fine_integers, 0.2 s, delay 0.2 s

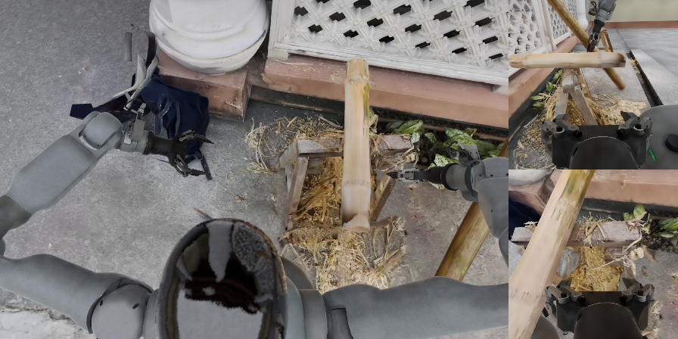R 430 -471 488, 37 33 -87, 23 -94 -26, 96. L 418 112 553, 1 -88 -47, -100 0 -2, 97. Camera 28 -25 1428, 38 1 -92, 5 -100 1
43034,-47116,48827,-27576,-2513,-5982,9613,41792,11217,55269,15539,-15738,9591,9659

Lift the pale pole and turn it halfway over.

45589,-44906,54273,-27567,-977,-6358,9658,43087,7135,59579,14720,-16418,9429,9660
